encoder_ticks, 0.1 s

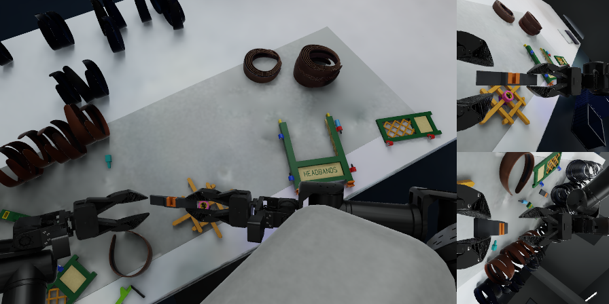R joints -3 -45 52 -116 9 -1 1, 344 47 144, 54 81 -22, 76 -36 54, 26. L joints -26 40 -32 -60 18 -57 -83, 389 156 150, -12 -90 -41, -77 35 -54, 40. Camera 165 21 872, 34 -17 -93, -44 -90 0
2019,1535,2643,733,2154,2032,2054,26,1747,2506,1686,1370,2247,1404,1109,40

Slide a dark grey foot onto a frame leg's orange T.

2019,1532,2645,731,2152,2030,2053,0,1749,2503,1686,1359,2216,1412,1132,41
